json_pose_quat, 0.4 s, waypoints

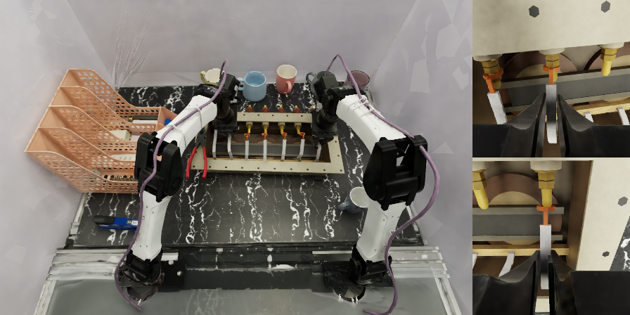R 410 -230 98, 26 -3 -96, -6 -100 2, 9. L 453 72 95, 37 -16 -91, -9 -99 13, 9. Camera -94 31 847, 51 2 -86, 1 -100 -2
{"right": {"position": [0.410, -0.230, 0.098], "rotation": [0.013, 0.991, -0.027, 0.132], "gripper": 0.009}, "left": {"position": [0.453, 0.072, 0.095], "rotation": [0.075, 0.978, -0.031, 0.193], "gripper": 0.009}}

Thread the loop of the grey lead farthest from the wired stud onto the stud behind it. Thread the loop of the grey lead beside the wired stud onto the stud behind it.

{"right": {"position": [0.423, -0.235, 0.095], "rotation": [0.012, 0.984, -0.027, 0.173], "gripper": 0.000}, "left": {"position": [0.467, 0.070, 0.105], "rotation": [0.080, 0.970, -0.025, 0.228], "gripper": 0.000}}
